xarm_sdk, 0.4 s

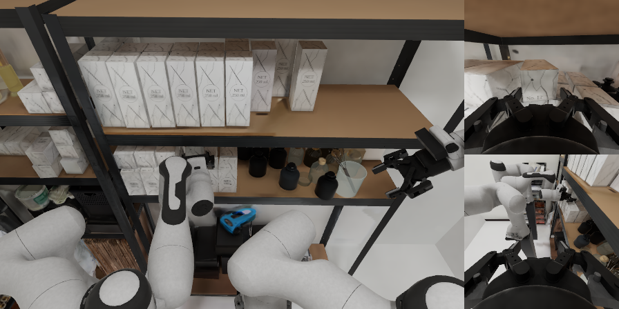R 180 -621 321, -1 77 -64, 100 0 -1, 85. L 492 -41 146, 97 19 -17, 19 -98 1, 85. Camera -326 -200 869, 75 1 -66, 1 -100 0
right.set_servo_cartesian([180.3, -620.8, 320.7, -179.2, -50.2, 89.6])
right.set_gripper_position(850)
left.set_servo_cartesian([492.3, -41.4, 145.6, 178.1, -80.4, 12.9])
left.set_gripper_position(847)

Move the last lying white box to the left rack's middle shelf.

right.set_servo_cartesian([180.3, -620.8, 320.7, -179.1, -50.2, 89.5])
left.set_servo_cartesian([505.1, -43.6, 147.1, 182.5, -81.6, 13.7])
left.set_gripper_position(849)
